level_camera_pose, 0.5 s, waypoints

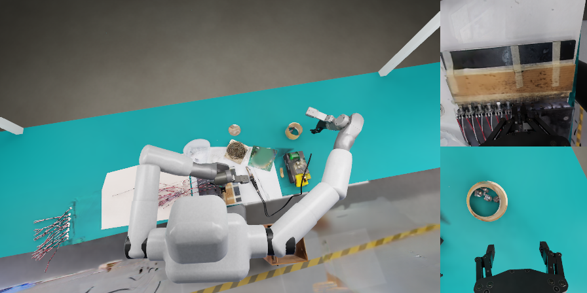R 515 1089 525, -12 89 43, 45 -34 83, 71. L -1 1203 201, 1 100 0, 16 0 -99, 5. Camera 1254, -1 94 34, 100 1 0
R629772381488589543545466583071 L500801300501600500516500401005

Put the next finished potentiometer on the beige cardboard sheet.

R629772381488589543545466583072 L492796302501600501516500401000
